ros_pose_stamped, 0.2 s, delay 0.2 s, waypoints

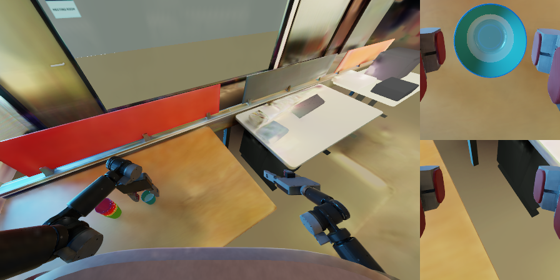R 529 -398 206, 72 2 -69, 1 -100 -1, 105. L 440 391 78, 8 2 -100, 21 -98 0, 106. Base. Camera 78 2 971, 69 0 -73, 0 -100 0
right_pose: {position: {x: 0.5293, y: -0.3982, z: 0.2057}, orientation: {x: -0.919, y: -0.005, z: -0.394, w: 0.007}}
right_gripper: {position: 0.1050}
left_pose: {position: {x: 0.4397, y: 0.3910, z: 0.0781}, orientation: {x: -0.993, y: -0.107, z: -0.042, w: 0.005}}
left_gripper: {position: 0.1060}
base: {forward: 0.0000, left: 0.0000, turn_left: 0.000}

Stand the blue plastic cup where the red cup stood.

right_pose: {position: {x: 0.5293, y: -0.3980, z: 0.2060}, orientation: {x: -0.918, y: -0.005, z: -0.395, w: 0.006}}
left_pose: {position: {x: 0.4410, y: 0.3915, z: 0.0702}, orientation: {x: -0.993, y: -0.107, z: -0.044, w: 0.003}}
